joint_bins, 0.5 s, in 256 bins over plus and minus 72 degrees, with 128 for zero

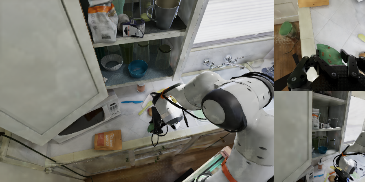R joints -20 27 17 -140 87 158 28, 447 36 53, 23 48 -85, 89 -46 -2, 65. Camera 171 317 1046, 49 -30 -82, -52 -86 0

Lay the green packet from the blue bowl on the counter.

128 128 128 128 129 129 128 76
